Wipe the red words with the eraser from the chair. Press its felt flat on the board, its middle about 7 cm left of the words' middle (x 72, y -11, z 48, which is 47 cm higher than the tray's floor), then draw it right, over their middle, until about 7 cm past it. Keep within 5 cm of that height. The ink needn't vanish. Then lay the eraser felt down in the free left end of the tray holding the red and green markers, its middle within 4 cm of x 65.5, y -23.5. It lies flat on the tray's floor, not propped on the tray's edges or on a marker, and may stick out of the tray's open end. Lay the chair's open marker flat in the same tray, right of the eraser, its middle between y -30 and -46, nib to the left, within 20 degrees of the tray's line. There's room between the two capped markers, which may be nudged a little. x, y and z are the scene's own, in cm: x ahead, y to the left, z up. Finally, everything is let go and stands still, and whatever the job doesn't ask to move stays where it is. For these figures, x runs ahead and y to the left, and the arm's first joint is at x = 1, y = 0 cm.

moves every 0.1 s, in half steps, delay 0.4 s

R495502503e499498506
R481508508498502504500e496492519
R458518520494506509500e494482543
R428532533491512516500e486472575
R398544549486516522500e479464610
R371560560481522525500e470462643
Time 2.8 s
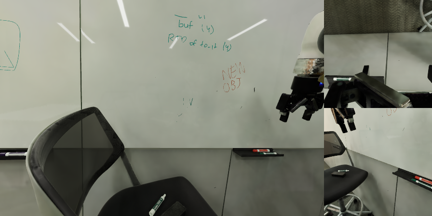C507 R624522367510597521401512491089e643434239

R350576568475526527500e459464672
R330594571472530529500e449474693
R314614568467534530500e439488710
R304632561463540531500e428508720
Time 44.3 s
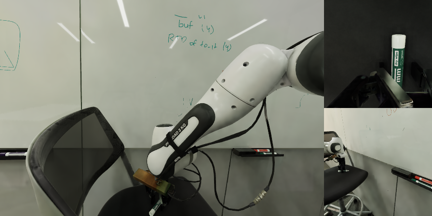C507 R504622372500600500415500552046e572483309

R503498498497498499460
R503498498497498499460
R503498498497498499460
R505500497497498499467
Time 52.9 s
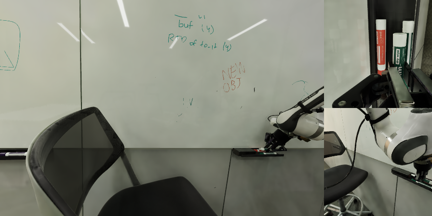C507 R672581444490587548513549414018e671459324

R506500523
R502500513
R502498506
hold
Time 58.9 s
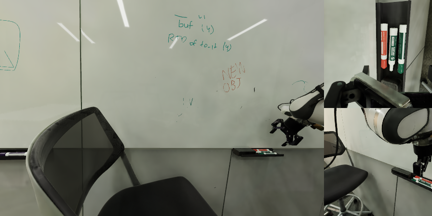C507 R676562435492585552513552416089e670446308

done
